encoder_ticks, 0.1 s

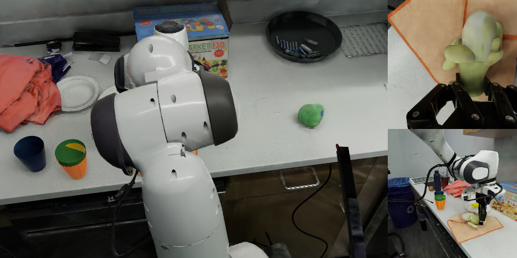R joints 12 19 -25 -119 11 135 36, 566 -132 28, -1 0 -100, 83 55 -1, 39. Camera -252 119 1015, 60 -23 -76, -35 -94 0
2180,2259,1759,690,2174,3587,2456,39

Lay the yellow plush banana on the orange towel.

2175,2264,1763,698,2179,3584,2447,1
